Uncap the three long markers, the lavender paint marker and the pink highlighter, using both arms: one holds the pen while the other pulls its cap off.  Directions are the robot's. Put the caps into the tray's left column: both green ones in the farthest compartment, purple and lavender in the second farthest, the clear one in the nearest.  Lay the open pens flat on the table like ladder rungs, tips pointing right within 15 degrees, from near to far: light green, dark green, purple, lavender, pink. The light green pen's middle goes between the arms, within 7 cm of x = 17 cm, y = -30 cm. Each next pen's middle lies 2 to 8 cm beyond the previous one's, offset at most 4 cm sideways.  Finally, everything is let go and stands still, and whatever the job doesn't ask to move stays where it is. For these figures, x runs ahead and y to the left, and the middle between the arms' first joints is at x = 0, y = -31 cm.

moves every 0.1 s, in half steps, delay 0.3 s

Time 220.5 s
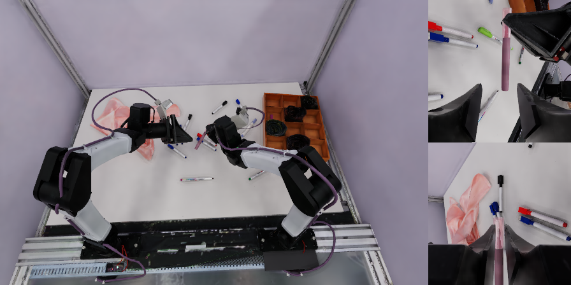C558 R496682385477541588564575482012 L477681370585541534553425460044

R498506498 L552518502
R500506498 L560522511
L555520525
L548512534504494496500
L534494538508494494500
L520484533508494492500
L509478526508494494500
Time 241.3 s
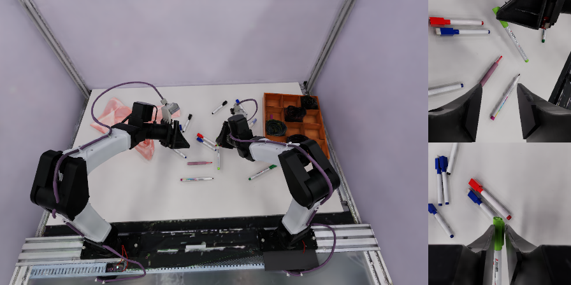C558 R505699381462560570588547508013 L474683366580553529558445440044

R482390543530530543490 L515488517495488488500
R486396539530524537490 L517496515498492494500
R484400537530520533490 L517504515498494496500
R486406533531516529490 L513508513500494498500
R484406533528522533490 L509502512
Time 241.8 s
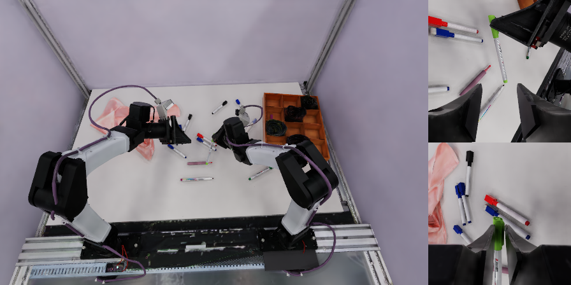C558 R502696384468554578578562489013 L476680368581547535558432456044

R481406531526526539490 L505496514502494498500
R481408531526528539490 L501496512
R485412531526520533490 L502496510
R491418532527514525490 L502496510
R495420530527510521490 L502496508
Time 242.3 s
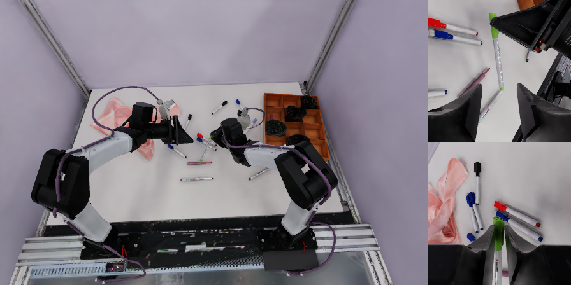C558 R500693385472550582569569481013 L478682368581547535559431457044

R495422528527508517490 L502498506
R493420528527506517490
R493424526525504515490
R491432520523502513490
R491438516520500511490
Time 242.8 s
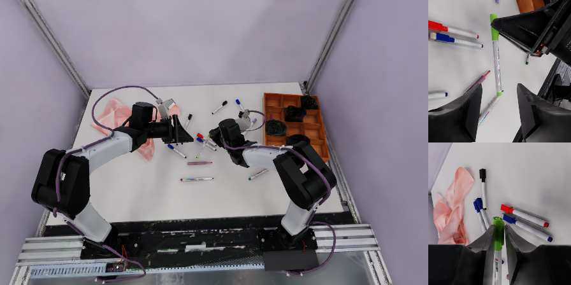C558 R500691386475547585563574478013 L478681370581546537559431458044

R493448512516500511490
R494464508512498507490
R496484504506498502490
hold
R500508500
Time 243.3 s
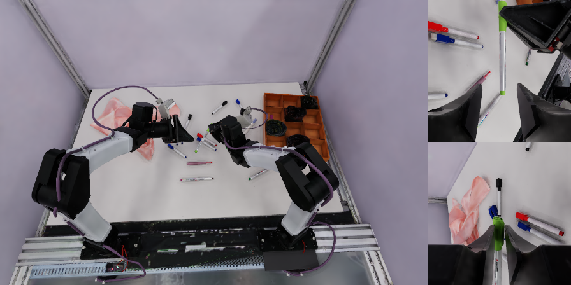C558 R499684388474538589559579483013 L478681370581546537559431458044

R500508498
R500508498
R500508498
R500508498
R500508498
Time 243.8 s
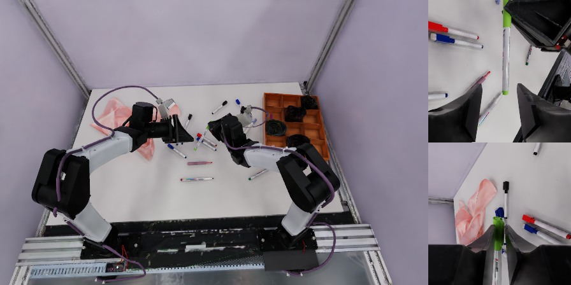C558 R498682389473536590558580485013 L478681370581546537559431458044

R500508498
R500508498
R500506498
R500506500 L518506499502502500500
R500506500 L534512500
R500504500 L550518504
L551520512502502498500
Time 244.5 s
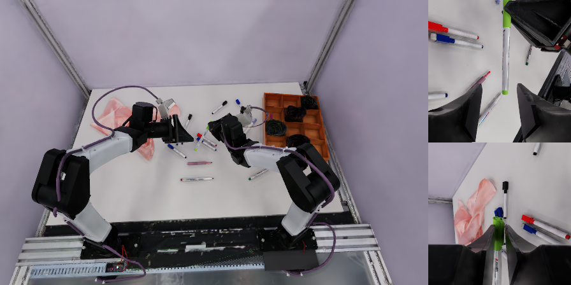C558 R499682389473536589559580485013 L478681370581546537559431458044

L545516524
L541512532506496498500
L527502527506496498500
L515494519506496498500
L501488514506496498500
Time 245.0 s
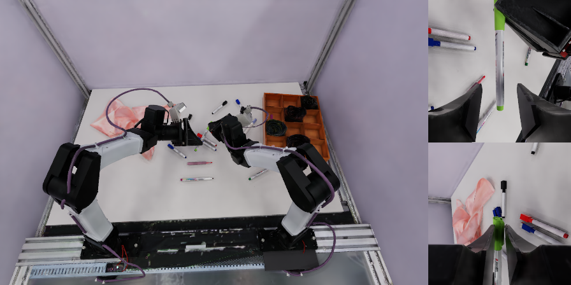C558 R499683389473537589559579485013 L487686369582547533558431457044

L497488512506496498500
L496488510506496498483
L496488508504496498483
L496488506504498498487
L496488506
